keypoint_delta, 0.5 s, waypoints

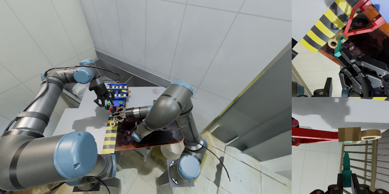R -233 756 433, -96 27 -2, 5 11 -99, 16. L -238 661 454, 28 90 -33, 67 6 74, 48. Camera 951, 2 77 63, 100 -2 0

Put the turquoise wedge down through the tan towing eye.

R500510499503510486502508517 L500500500503500503497500497
